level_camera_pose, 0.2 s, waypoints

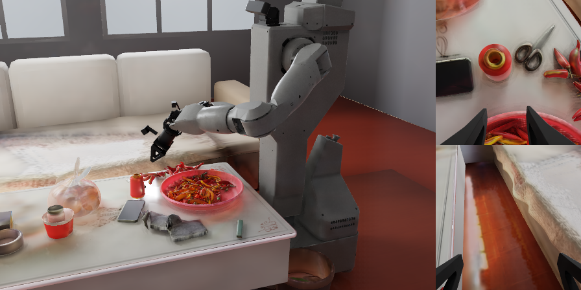R -262 702 2193, -91 42 -8, -9 0 100, 89. L -270 707 1781, -52 84 13, 19 -3 98, 37. Camera 886, 0 34 94, 100 0 0
R434676798409542492491500600089 L432677695448584513519497598037

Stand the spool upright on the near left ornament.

R434675798409542492491500600089 L429677693445583512518498598038
